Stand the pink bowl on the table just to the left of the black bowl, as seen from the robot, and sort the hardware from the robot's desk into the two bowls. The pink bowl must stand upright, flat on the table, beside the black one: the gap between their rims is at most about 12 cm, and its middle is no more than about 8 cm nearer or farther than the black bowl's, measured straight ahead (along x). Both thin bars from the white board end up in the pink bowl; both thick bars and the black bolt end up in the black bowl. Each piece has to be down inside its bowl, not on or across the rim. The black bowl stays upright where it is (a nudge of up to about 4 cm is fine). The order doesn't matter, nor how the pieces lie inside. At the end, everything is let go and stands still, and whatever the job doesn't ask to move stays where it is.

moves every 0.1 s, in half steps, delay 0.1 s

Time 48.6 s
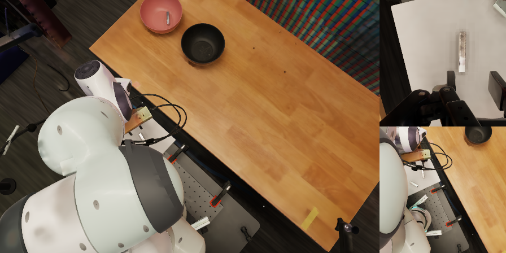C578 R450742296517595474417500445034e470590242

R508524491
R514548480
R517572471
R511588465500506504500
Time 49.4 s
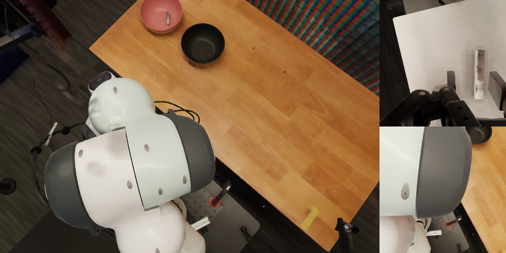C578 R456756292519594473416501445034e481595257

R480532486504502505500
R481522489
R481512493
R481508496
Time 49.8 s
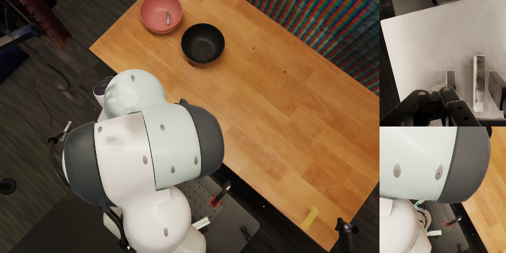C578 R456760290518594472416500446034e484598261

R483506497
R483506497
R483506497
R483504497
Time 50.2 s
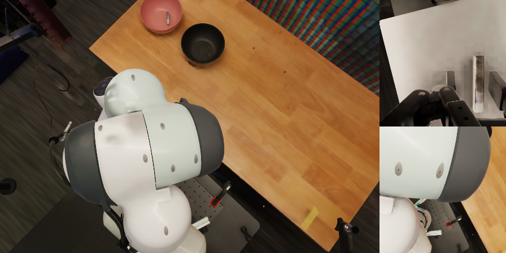C578 R456760291518595473416501446034e484598262

R486504496503500502466
R492502493502500501466
R497502494502500501469
R501500494500500500479
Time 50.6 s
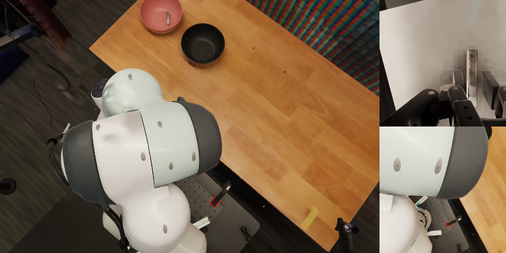C578 R454760291517595474416500446016e483598262

R504500498500500500489
R504500498500500500492
R504500498500500500492
R504500498500500500492
R504500498
R504500498
R504500498
R504500498
R503488499
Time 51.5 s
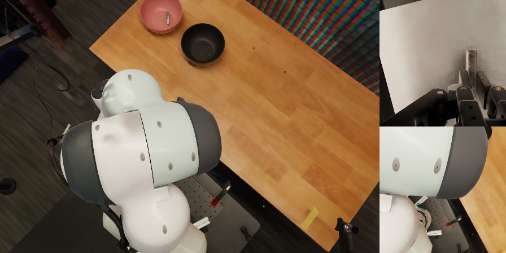C578 R454760290517595475416500446008e483598261

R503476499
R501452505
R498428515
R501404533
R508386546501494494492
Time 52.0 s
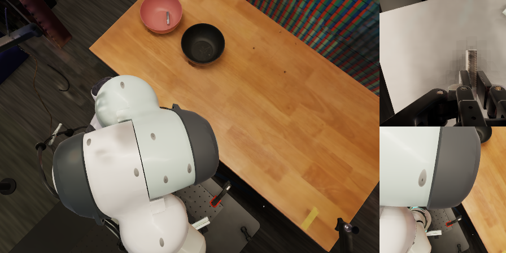C578 R452756291514595474415498448008e481595256

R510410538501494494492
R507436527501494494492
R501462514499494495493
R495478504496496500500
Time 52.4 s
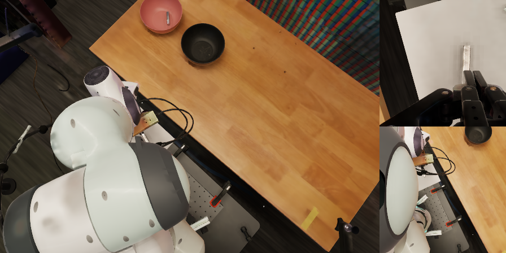C578 R454745296517596476415502447001e472590243

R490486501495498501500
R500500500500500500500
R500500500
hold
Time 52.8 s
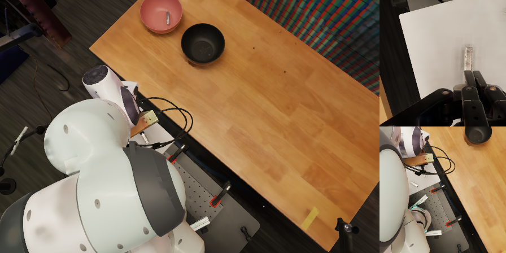C578 R454745295517596476416502446000e471590241

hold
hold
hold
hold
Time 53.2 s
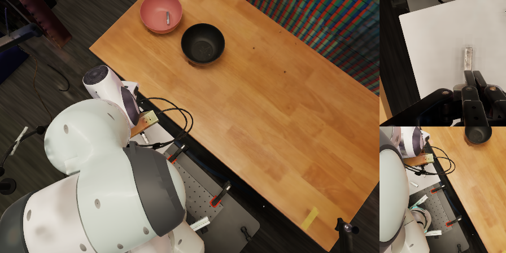C578 R455745295517596476416502446000e471590241

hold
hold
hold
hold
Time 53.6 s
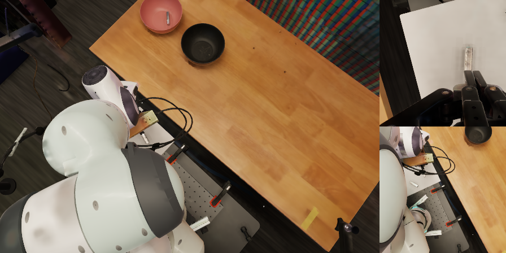C578 R455744295518596476416502446000e470590241

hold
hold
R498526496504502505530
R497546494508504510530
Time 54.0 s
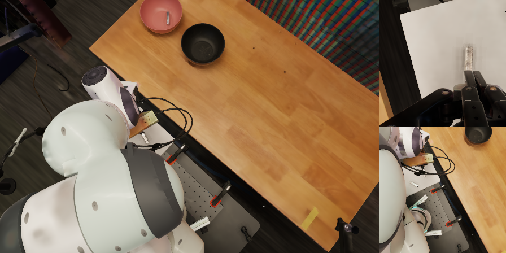C578 R455745296518596477416503447002e471590241

R495560488509504512527
R490564485505504515518
R487550487501504514508
R486544489497504512500
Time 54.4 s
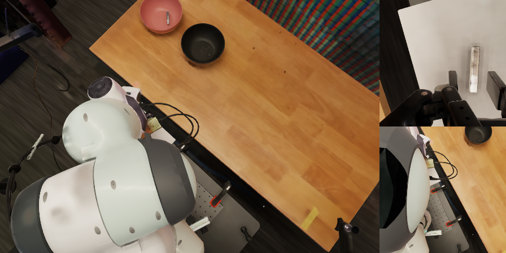C578 R456751295516597484415505447031e475591246

R486538492495504509500
R490534494497502505500
R488530493495502504500
R488528497
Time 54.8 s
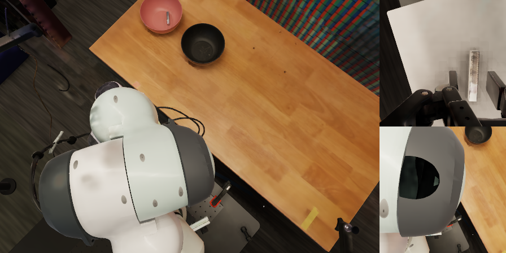C578 R456755293512598484414502448030e480593252

R489528498
R490526501
R491524504
R491522504
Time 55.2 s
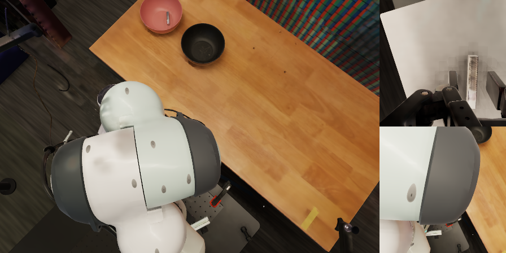C578 R456758292512598484414502449030e482595256

R490516506
R490514506
R492510505
R494510506
